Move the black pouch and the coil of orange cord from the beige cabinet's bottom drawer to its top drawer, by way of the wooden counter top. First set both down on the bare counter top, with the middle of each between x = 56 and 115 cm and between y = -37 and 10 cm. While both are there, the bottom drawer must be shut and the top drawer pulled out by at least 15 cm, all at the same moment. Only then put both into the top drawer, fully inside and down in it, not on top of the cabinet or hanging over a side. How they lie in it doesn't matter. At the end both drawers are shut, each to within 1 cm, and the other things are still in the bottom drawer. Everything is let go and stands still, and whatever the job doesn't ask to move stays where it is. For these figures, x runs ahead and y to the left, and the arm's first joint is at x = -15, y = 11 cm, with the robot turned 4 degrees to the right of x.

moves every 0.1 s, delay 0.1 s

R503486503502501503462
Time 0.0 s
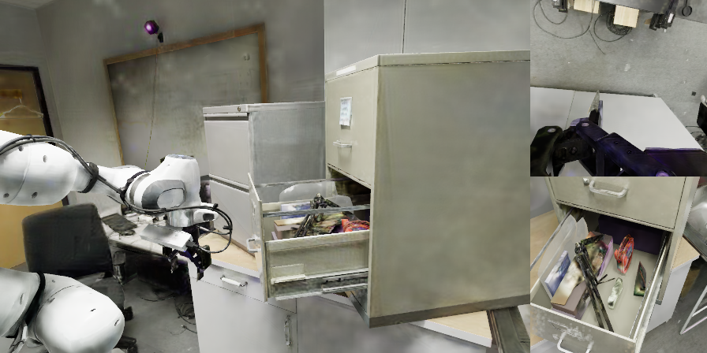C513 R439613432491599507409489540087e380522329

R506473506504502506462
R512450511507504511465
R517432514509505516474
R524417518509506519484
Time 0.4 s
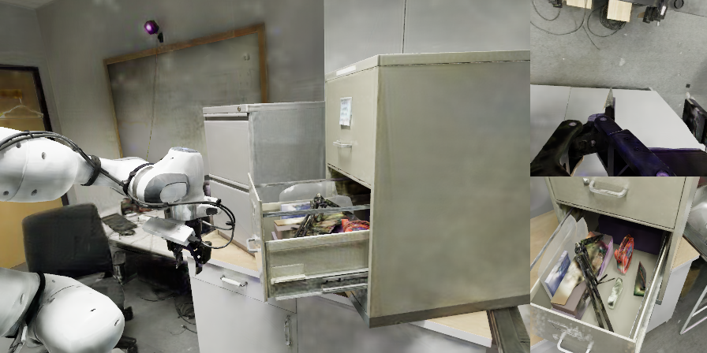C513 R441606434487598512411483543061e381522329

R530410521508507521493
R537409525505507521500
R541410528502508521500
R547415531498509519500
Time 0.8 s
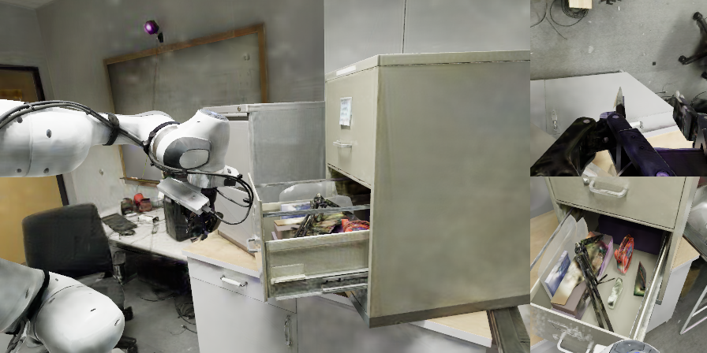C513 R449580438471593525420463548050e388518334

R551418533494510518500
R556425536490513514500
R561430538487516511500
R563444537483520505500
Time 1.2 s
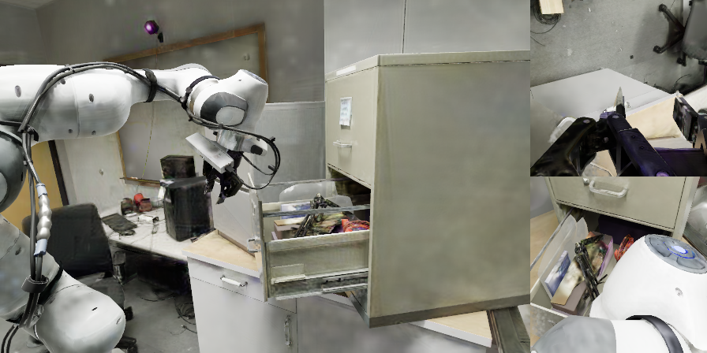C513 R463556445460587528434452557050e400512350

R563455536480522500500
R560472534478526493500
R559483531477528488500
R555498524477529483500
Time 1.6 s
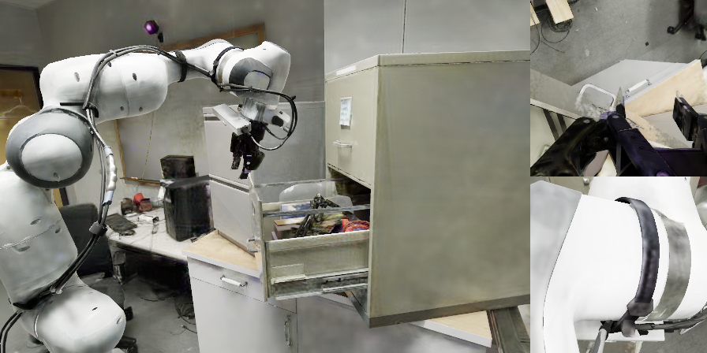C513 R481544455467592522450463578050e412510370

R549507520479529481500
R542517518483527480500
R536523516487524480500
R527534512490520483500
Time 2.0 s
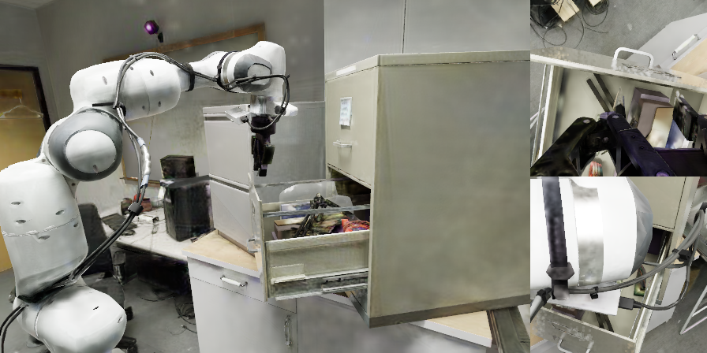C513 R495547461489599508470489595050e417511380

R519543508493517486500
R508546503496511490500
R499544498498507494500
R494529495500503496500
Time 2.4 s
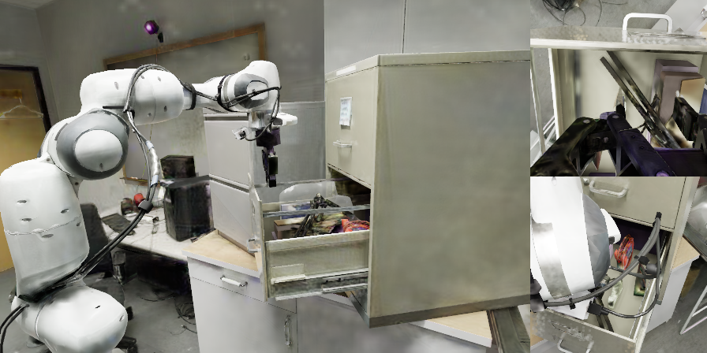C513 R502559465502600500484500599050e416512382

R492514493501502498500
R492503493
R493499494
R495499496
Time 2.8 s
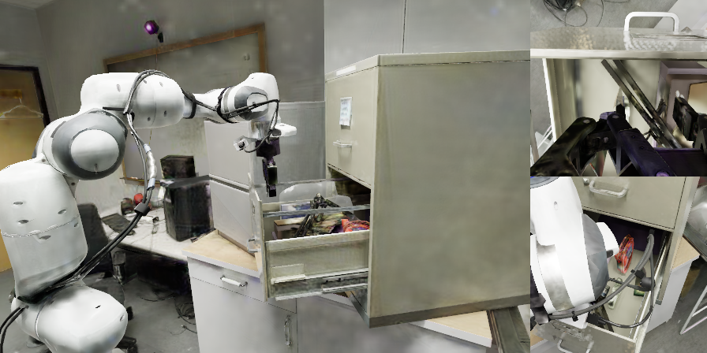C513 R502565464503600500486501599050e415511381

R495500497
R496501497
R497500498
R499500498
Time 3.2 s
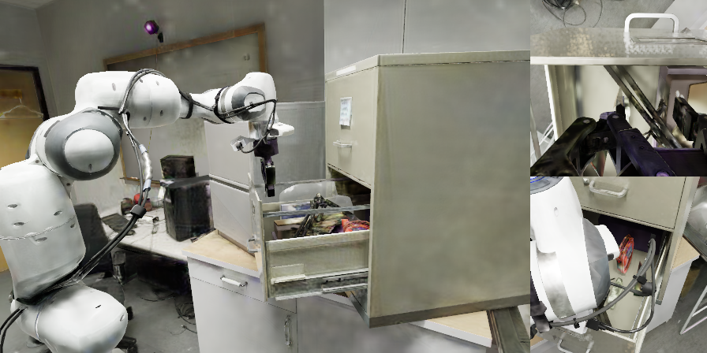C513 R501565464504600501486500599050e414511379

hold
hold
hold
hold
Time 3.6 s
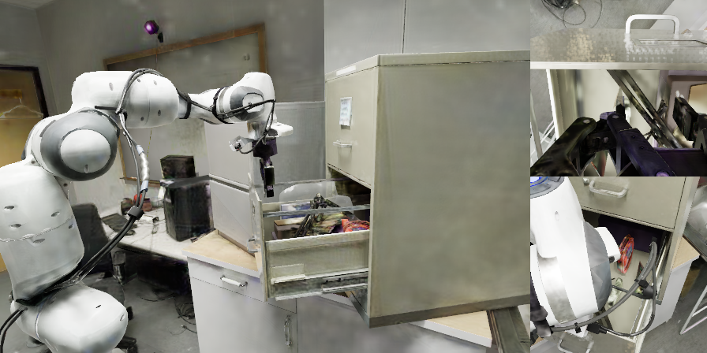C513 R500565463505600501487500599050e413510378

hold
hold
hold
hold
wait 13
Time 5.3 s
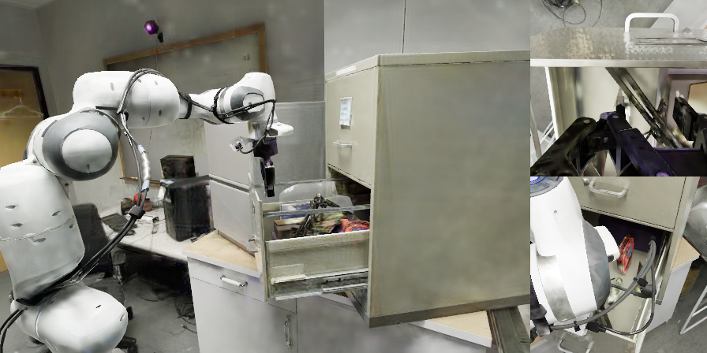C513 R501565464505600501487500599050e414510378

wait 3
R493500499
R488500498
R484500497
R480500497
R477500495
R475501493
R475501491
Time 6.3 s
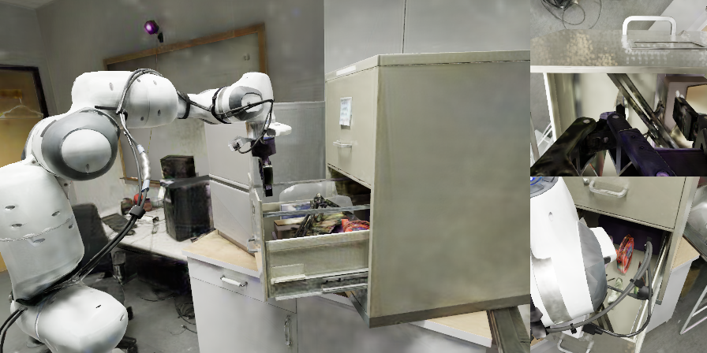C513 R499564464505600501487500599050e413510377

R475501491
R474501491
R473501491
R466502490
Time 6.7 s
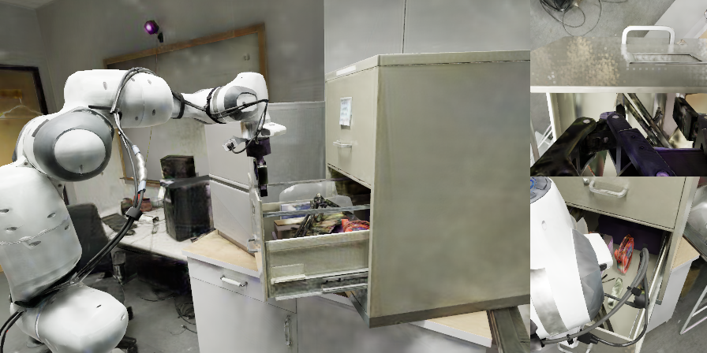C513 R495564464505600501487500599050e411510375

R460502488
R452502487
R440503486
R430503484
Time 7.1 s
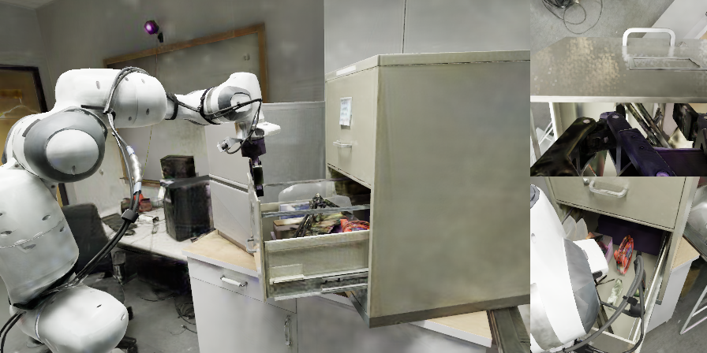C513 R492564463508600501486500599050e409509372

R424503483500500503500
R425503483500500503500
R428503484500500504500
R441503486500500504500
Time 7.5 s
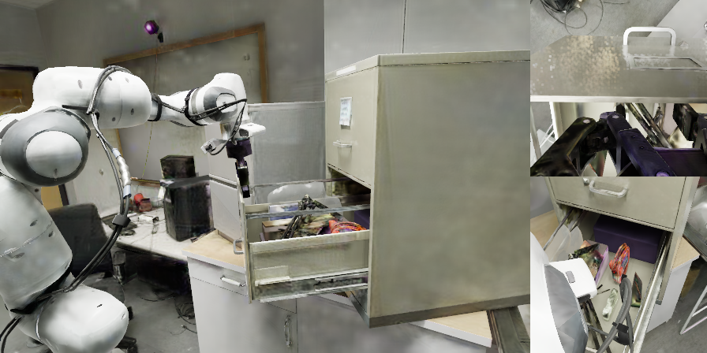C513 R481564462508600500486501599050e405509365

R453503488500501504500
R464503489500501504500
R471503490499501503500
R474503491499500503500
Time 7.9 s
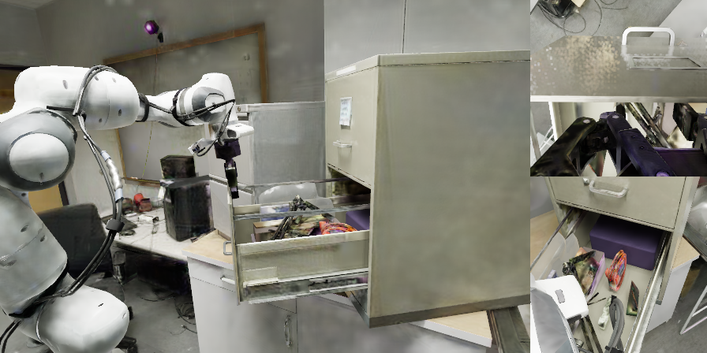C513 R474564461508600501486500599050e403509361

R474503491499500503500
R474503491499500503500
R474503491499500503500
R498501495498500501494
R523498499496501498494
R543499499493500495495
R560500500489499493500
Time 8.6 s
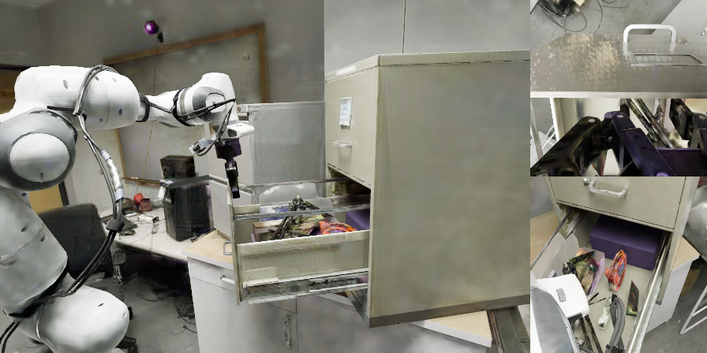C513 R476563461510600500487501599043e403509362

R574507502485497493500
R582512505481495493500
R587519507478494496500
R589523510476493498500
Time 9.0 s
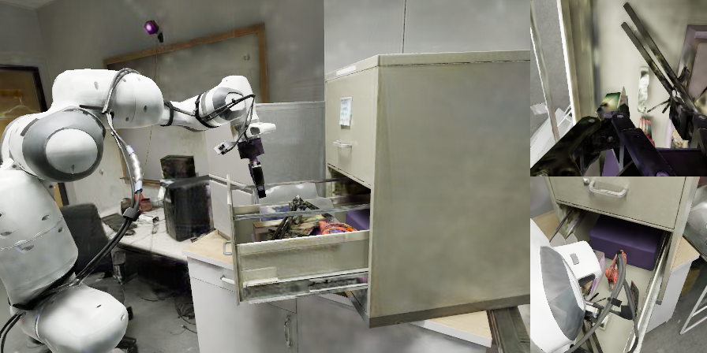C513 R498565460518598488486514598043e410510375

R586528510476492500500
R582531510477492502500
R570533508480493503500
R559532505483493504500
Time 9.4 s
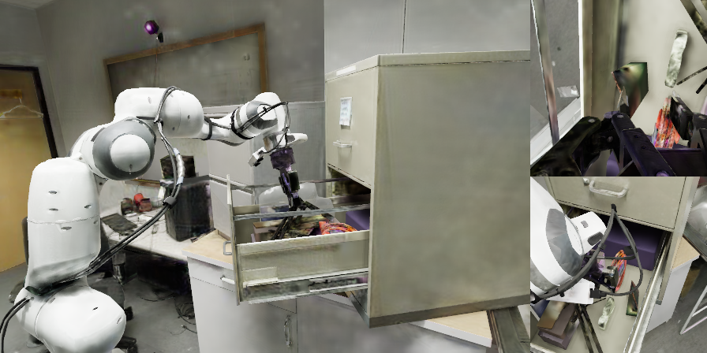C513 R525577461521592467479537590043e425519398

R542528501487495504500
R529524497491496503500
R515512496494497502500
R506502497497498502500
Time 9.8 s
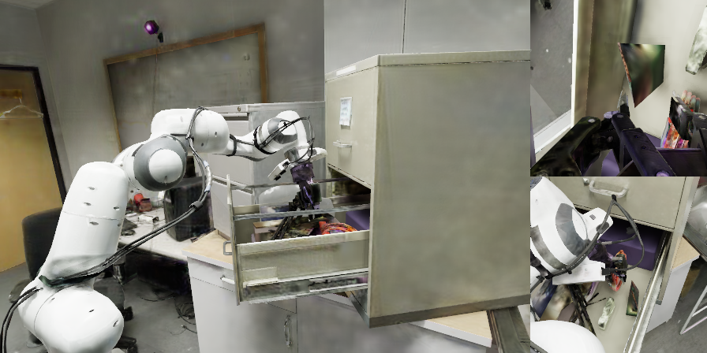C513 R536586461520589459475545586043e434527409

R500495498
R498493498
R497495498
R496497497
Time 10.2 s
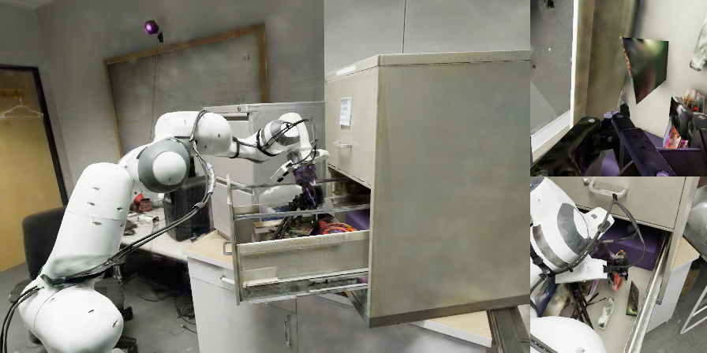C513 R538586461520589458475546585043e435529410

R497498498
R498499499
hold
hold
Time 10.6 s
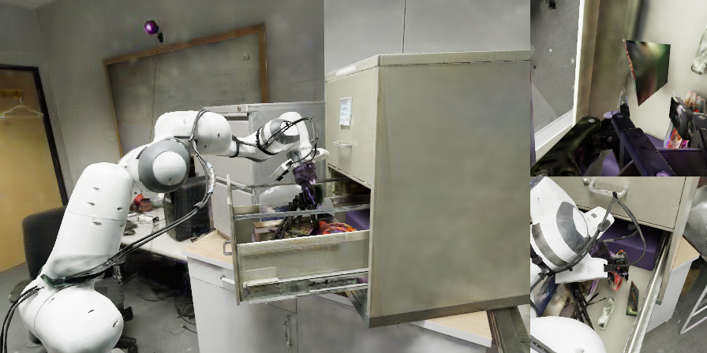C513 R537586460519588457473547584043e435529410

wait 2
R501512495
R502523490500502500500
R504536484
R507545481
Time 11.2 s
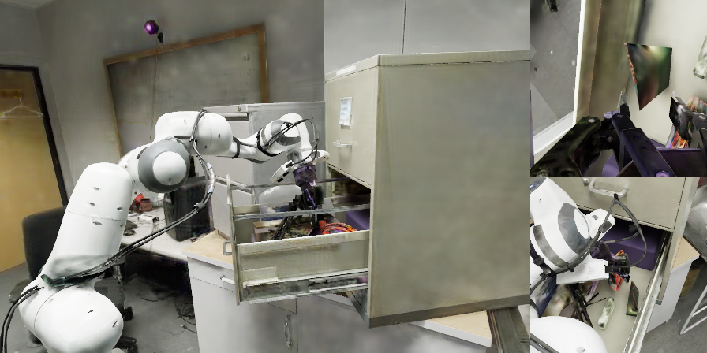C513 R537588458518588456473547584043e435529410

R509549479502502498500
R508548479502502497500
R505540481502502497500
R503532484502501497500
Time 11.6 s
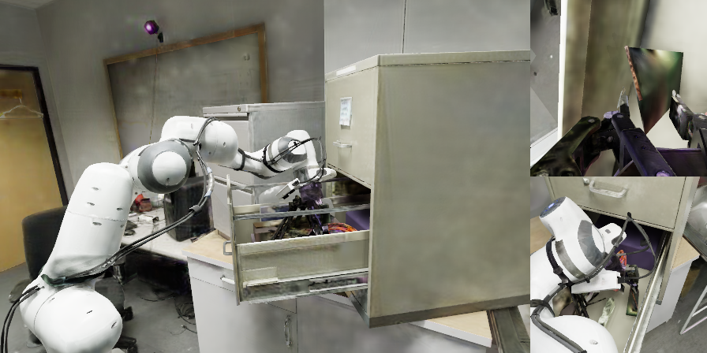C513 R540602453516588455474548584043e436529409

R500519490502500497500
R499510495503500497500
R498503498503500497500
R497500499503500497500
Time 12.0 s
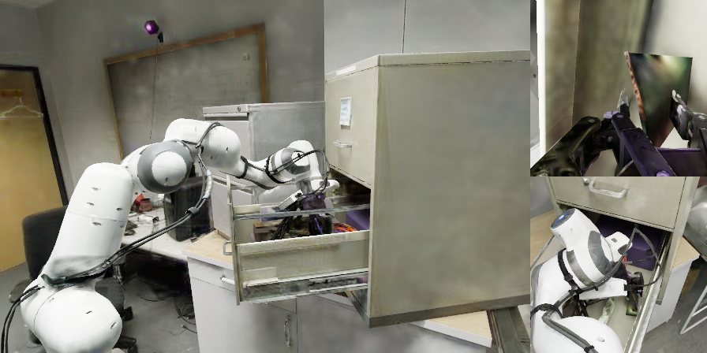C513 R541608450516588454474548584043e437529408

R497499499503501497460
R497500499503501497460
R496500498502500498460
R496502497501500499468
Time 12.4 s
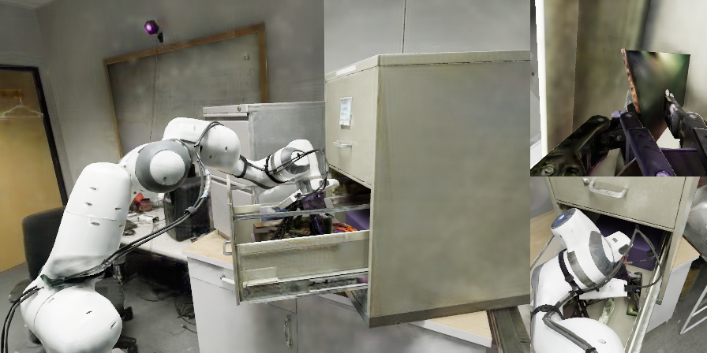C513 R542607450517588456475547585027e436528407

R496504498500500499476
R496505498499500500484
R497506499499500500485
R498506500499500501485
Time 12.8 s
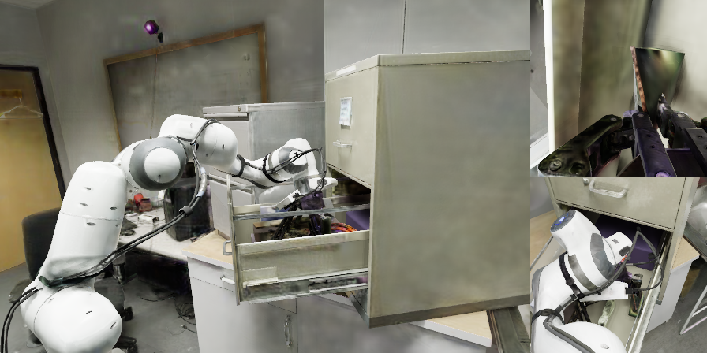C513 R541607449519588457476546585015e435526406

R499506500
R499506500
R499506500
R499506500
R499506500
R499506500
R499506500
R499506500
R499506500
R499506500
R499506500
R499506500
R497493502
R494479505
R489461509500499501490
R485443511501498501490
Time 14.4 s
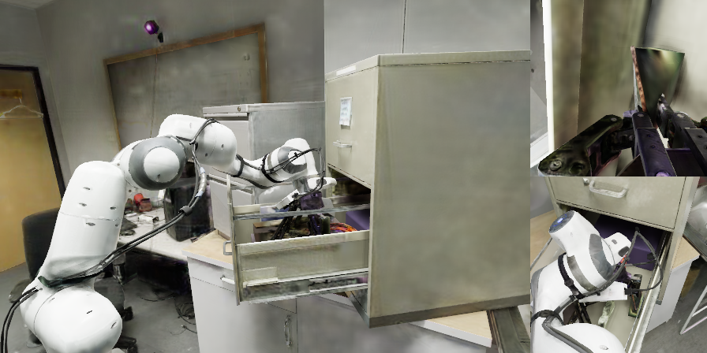C513 R540606450519588457475547585015e434525405

R481427513502496500490
R479419513502494500490
R475415514503491500490
R472415514503490500490
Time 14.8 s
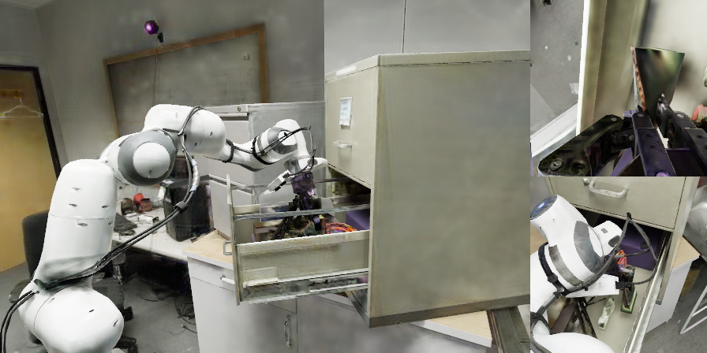C513 R534589454522589461473544586015e429521402

R467413518504487499490
R463411522504485499490
R461414527505483498490
R460418530505482498490
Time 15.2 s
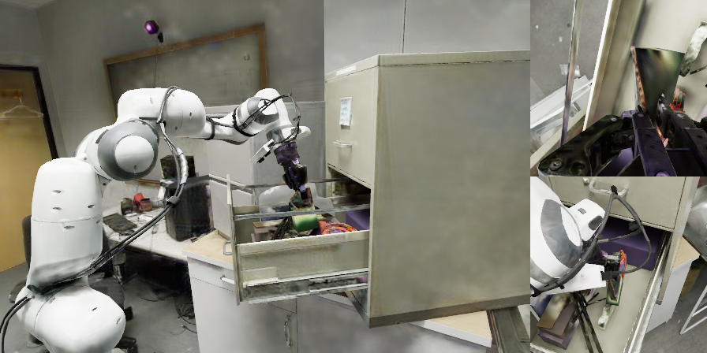C513 R524565461529591470464540584015e423517396

R460425537505481497490
R460429543505480496490
R459435552505478495490
R457439559505477495490
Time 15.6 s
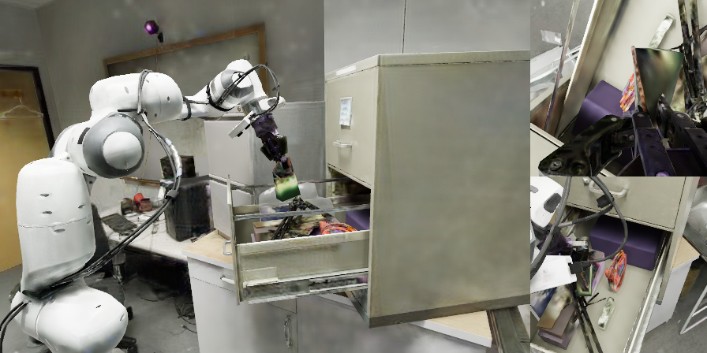C513 R511544473538591484450535579015e417514392

R454448566504476494490
R454455571503476494490
R454469573501476494490
R457481575500476494490
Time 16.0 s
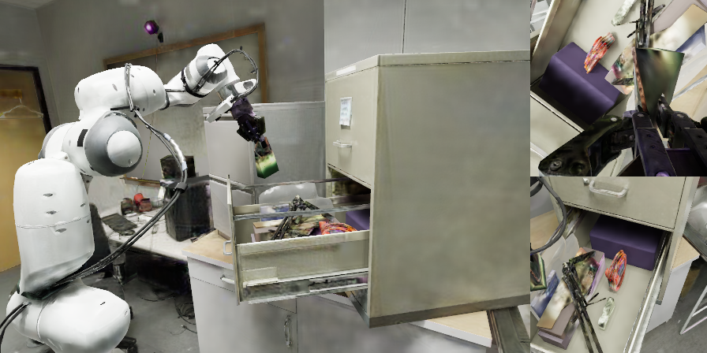C513 R495530491545589499435534568015e413514393

R462497572498477494490
R464507567496479495490
R469516558495481497490
R471520552494483498490
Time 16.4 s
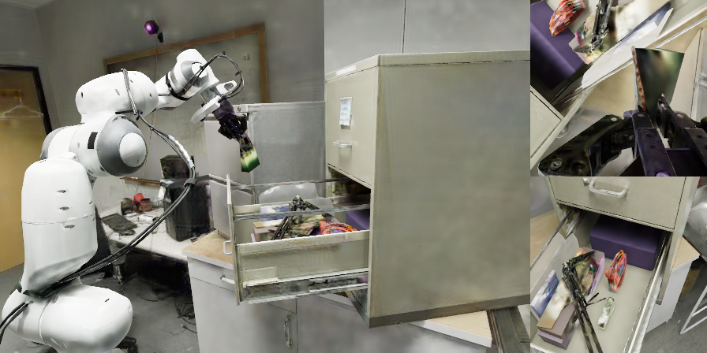C513 R479531511549587509424538552015e411516399

R475524546494485499490
R477526542494486499490
R477533541493486499490
R477540541493485500490
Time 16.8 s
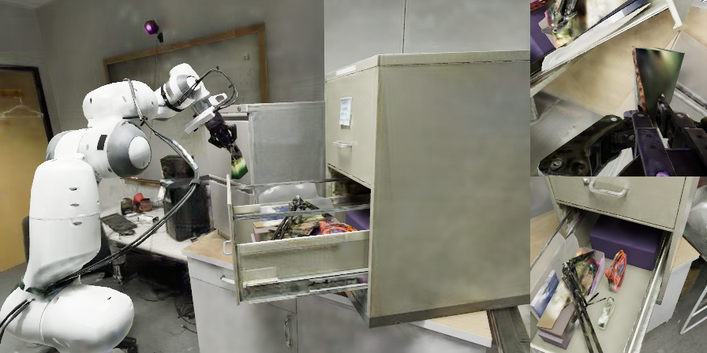C513 R468540523548587510417541539015e410518405

R477552540492485501490
R477561539492485501490
R480570537491485502490
R482576536491485503490
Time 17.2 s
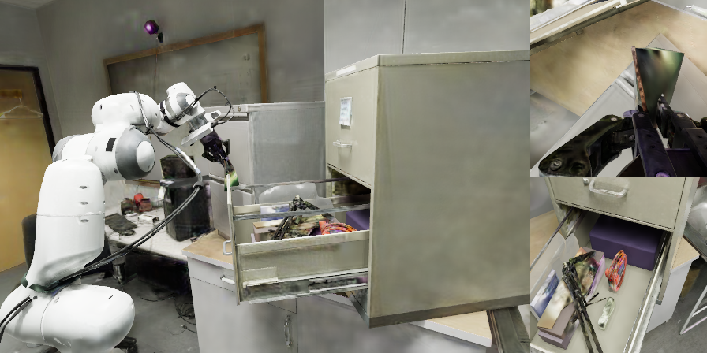C513 R458557534546588510413542524015e409521411

R487582534491486503490
R490586532492487504490
R494588529493489504490
R497588526493490504490
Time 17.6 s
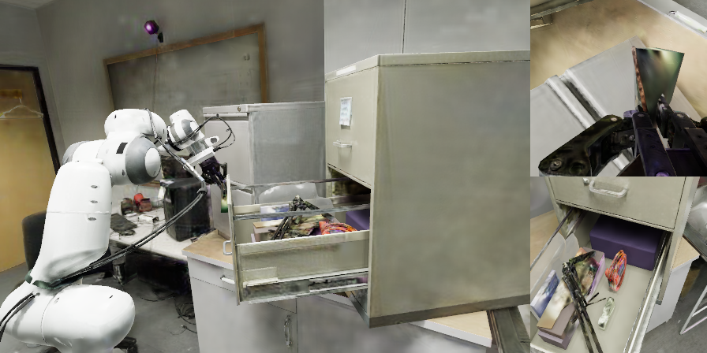C513 R452583542542590508410542509015e409526418

R499587523494491504490
R501587521495492504490
R504585519496494504490
R506583516497495503490
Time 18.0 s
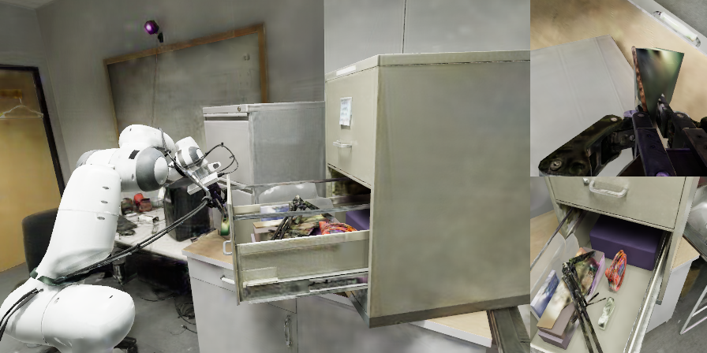C513 R448611547539592505408539499015e410533425

R509572514498496502490
R511563512
R513547510
R514535509
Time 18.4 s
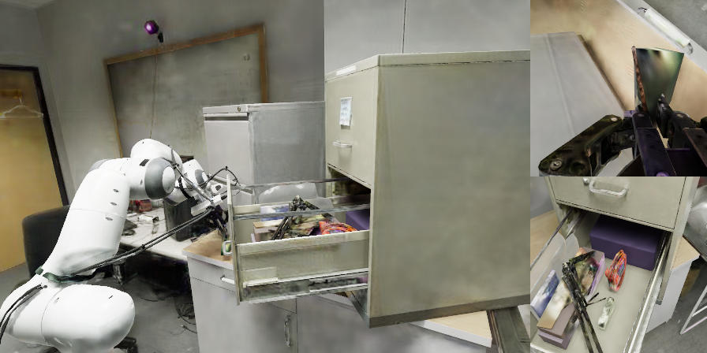C513 R447635549536593504407536493015e412539431

R514519508
R514507508
R514505507
R513505507
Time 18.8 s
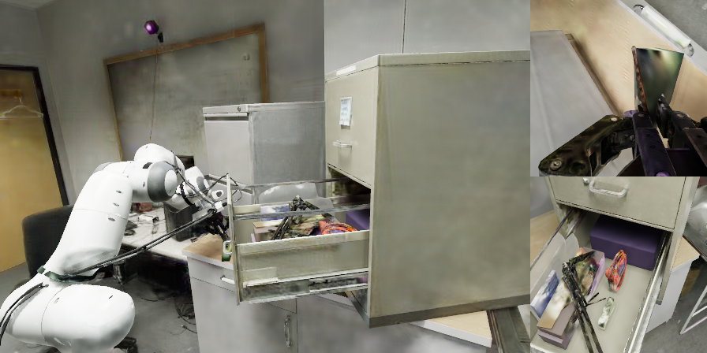C513 R447640550536593505407536493015e412542433

R513505507
R513505507
R512505506
R509505506
R505504505
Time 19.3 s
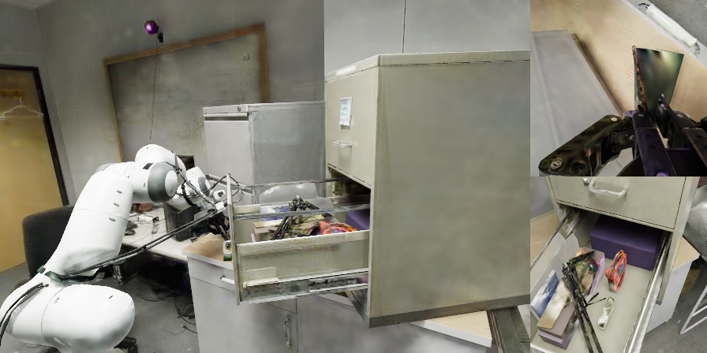C513 R449641550537593505407537494014e413542434

R502503503
R500503501
R498503500
R498503499
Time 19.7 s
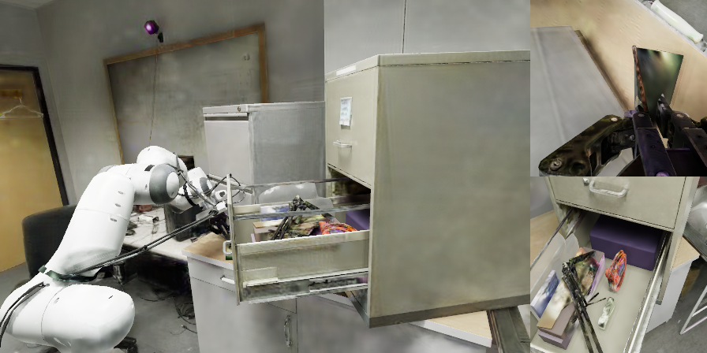C513 R451641552537593506407538495014e413544434

R498502498
R498502498
R498502498
R498502498499500501540
R498502498499500501540
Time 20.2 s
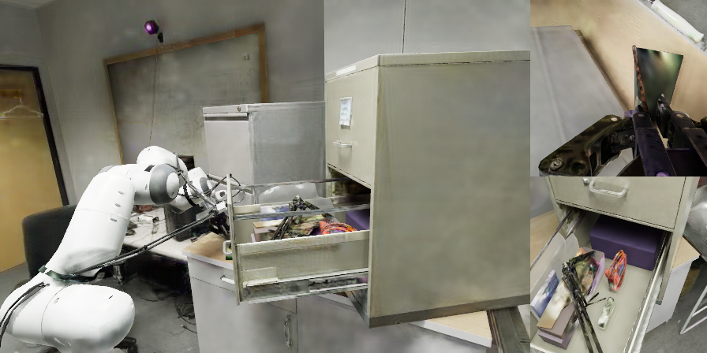C513 R451641552537593506407538495015e413544435

R498502498499500501540
R498500499499500501532
R498496500500500501523
R498493501500500501514
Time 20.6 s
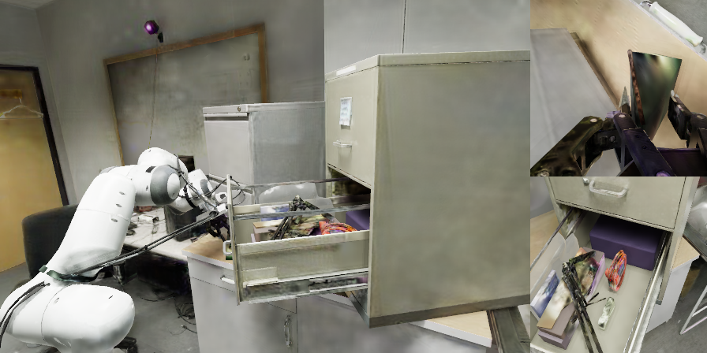C513 R451643551537593505407537494045e413545435

R498493500500500501506
R498495498
R498497497
R499498496
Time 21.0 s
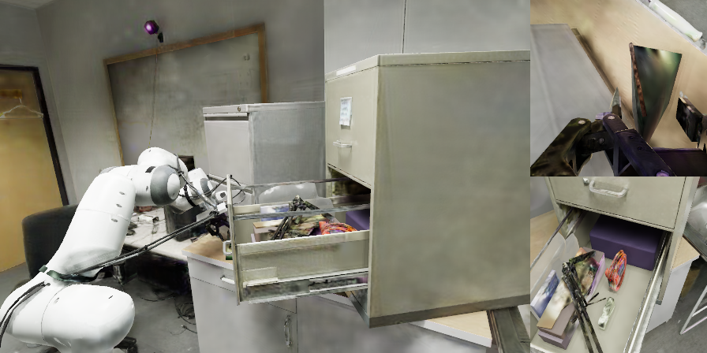C513 R451642552536593506407537495055e413545435

R499498496
R499498496
R499498497
R499498498
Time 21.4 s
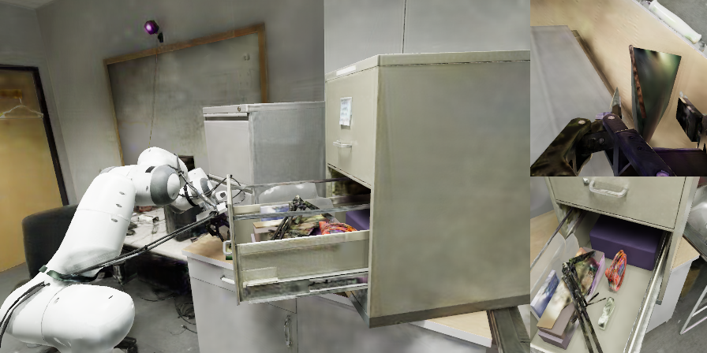C513 R451642552536593505407537495055e413544435

R495487497
R492477497
R489458495501502499500
R487443494501503499500
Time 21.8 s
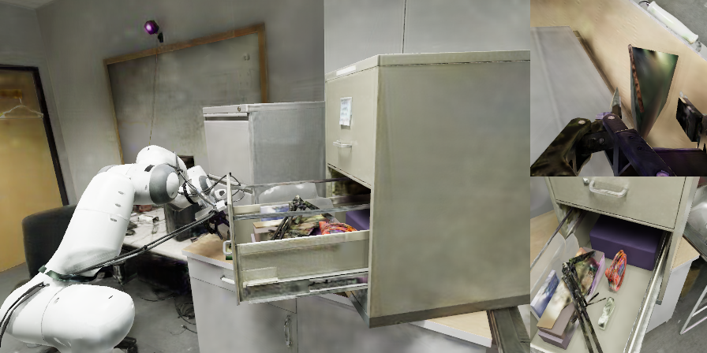C513 R449638551536593504407536495055e413543434

R491425490502507498500
R495413488503510498500
R505409484505515497500
R514410482507518497500
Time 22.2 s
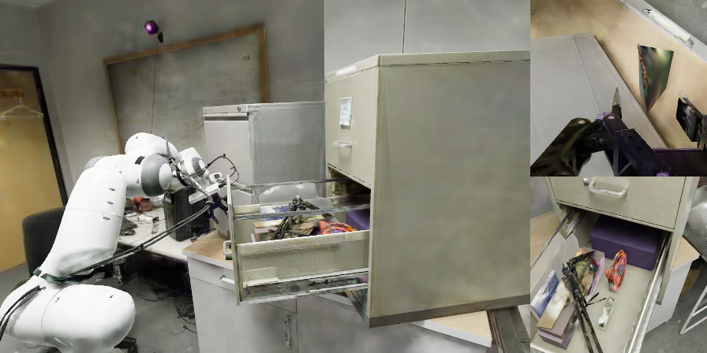C513 R447616549537593504407537500055e411535428

R526416478509522497500
R534421476510524497500
R543426471511526498500
R547429467512527498500
